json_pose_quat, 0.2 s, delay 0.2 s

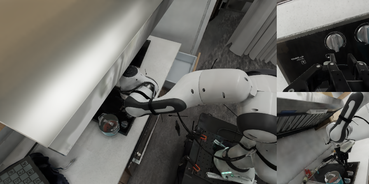R 646 4 276, 8 1 -100, 25 97 2, 27. Camera 410 357 1065, 24 -51 -83, -90 -43 0
{"arm": {"position": [0.646, 0.004, 0.276], "rotation": [0.038, 0.125, 0.991, 0.007], "gripper": 0.027}}

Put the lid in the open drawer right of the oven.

{"arm": {"position": [0.661, 0.060, 0.338], "rotation": [0.014, 0.052, 0.999, 0.005]}}
